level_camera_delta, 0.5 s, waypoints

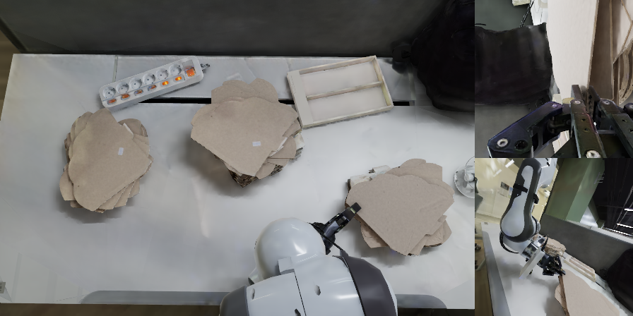R 304 1101 209, 76 26 60, -21 97 -16, 11. Camera 1193, 0 95 30, 100 0 0

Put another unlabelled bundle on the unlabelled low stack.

R485500487489499514503
